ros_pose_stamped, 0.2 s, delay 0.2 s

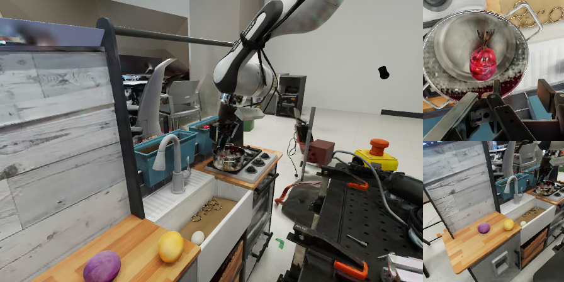R 735 -203 237, 24 10 -97, 9 99 12, 48. Camera 299 455 542, 55 -76 -34, -81 -58 0
pose: {position: {x: 0.7352, y: -0.2032, z: 0.2374}, orientation: {x: 0.055, y: 0.990, z: 0.056, w: 0.119}}
gripper: {position: 0.0476}

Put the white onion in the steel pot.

pose: {position: {x: 0.7056, y: -0.1407, z: 0.2493}, orientation: {x: 0.033, y: 0.994, z: 0.041, w: 0.094}}
gripper: {position: 0.0527}
